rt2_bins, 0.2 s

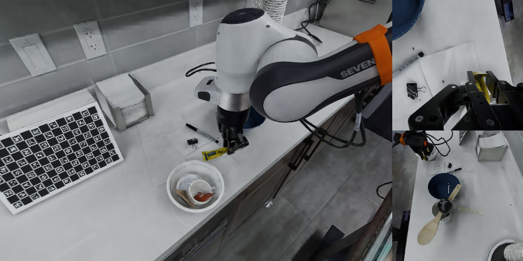R 484 309 103, -4 -4 -100, -95 31 3, 23. Camera 256 618 570, 53 -43 -73, -63 -78 1

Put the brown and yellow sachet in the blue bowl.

0 138 107 127 124 124 115 255
